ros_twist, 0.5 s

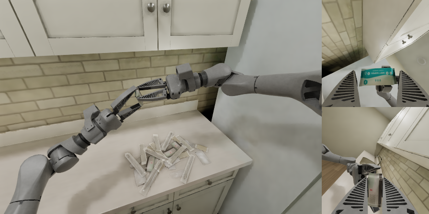R 529 109 436, -16 97 -17, 82 23 53, 39. L 542 126 411, 56 -72 40, -54 5 84, 115. Base. Camera 53 22 651, 86 1 -51, 1 -100 -1

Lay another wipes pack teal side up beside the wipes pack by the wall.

right_twist: {linear: {x: 0.001, y: 0.000, z: 0.003}, angular: {x: 0.00, y: 0.00, z: 0.00}}
right_gripper: {position: 0.034}
left_twist: {linear: {x: 0.001, y: 0.001, z: 0.002}, angular: {x: 0.00, y: 0.00, z: 0.00}}
left_gripper: {position: 0.109}
cmd_vel: {linear: {x: 0.000, y: 0.000}, angular: {z: 0.000}}
